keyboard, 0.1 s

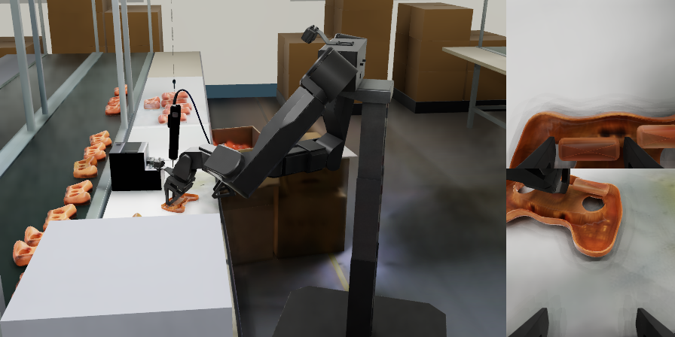R -126 768 1871, -81 59 0, 0 0 100, 55. L -269 774 1821, -41 90 12, 32 2 95, 43. Base. Camera 797, 0 34 94, 100 0 0

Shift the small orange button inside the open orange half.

L> x10
